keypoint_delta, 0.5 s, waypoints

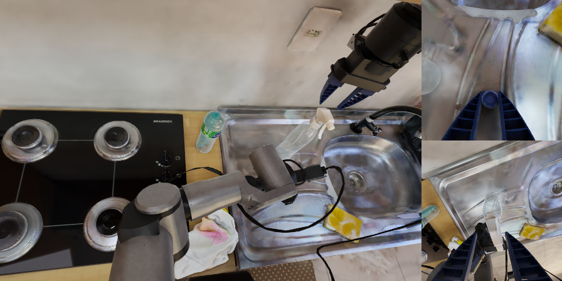R 403 425 348, 1 100 -6, 98 -2 -19, 45. L 402 697 211, 58 80 16, 26 0 -96, 25. Camera 711, 19 88 44, 98 -21 0

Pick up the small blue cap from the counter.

R498495491490499504500503508 L499489500493500526506500478
